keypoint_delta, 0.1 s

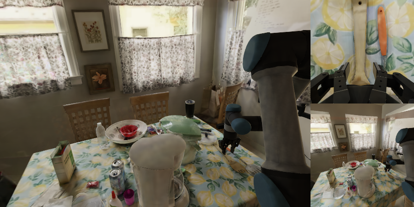R 408 648 806, 0 100 0, 98 0 21, 46. Camera 693, -2 36 93, 100 6 0

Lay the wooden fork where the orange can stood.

R499503498495501498504501499
